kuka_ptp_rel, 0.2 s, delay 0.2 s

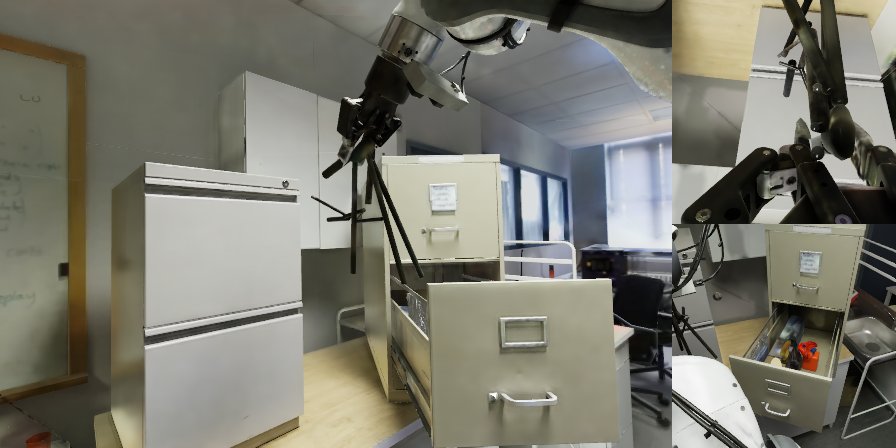R joints -4 -13 20 -71 -2 98 5, 504 169 669, 65 10 -76, -19 98 -2, 30. Camera 45 525 531, 82 -57 3, -57 -82 -2

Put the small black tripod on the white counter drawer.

PTP_REL {A1 0.77, A2 0.80, A3 0.76, A4 -1.68, A5 1.09, A6 2.09, A7 -1.94}
GRIP(0.1)
